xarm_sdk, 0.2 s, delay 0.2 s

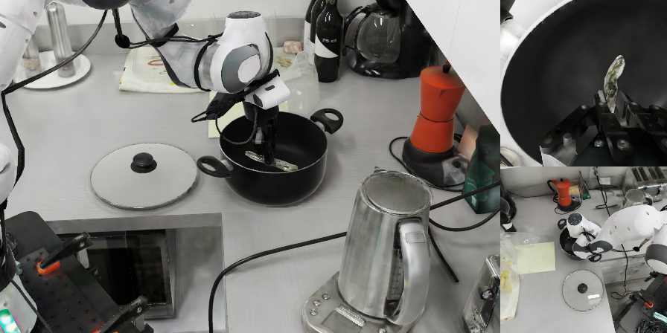R 669 84 59, 9 -15 -98, 81 58 -1, 21. Camera -119 -788 911, 51 62 -60, 77 -64 0
arm.set_servo_cartesian([669.2, 84.3, 59.5, -179.3, 10.0, 125.7])
arm.set_gripper_position(200)

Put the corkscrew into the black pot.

arm.set_servo_cartesian([675.9, 85.6, 39.9, -179.7, 10.2, 124.8])
arm.set_gripper_position(0)
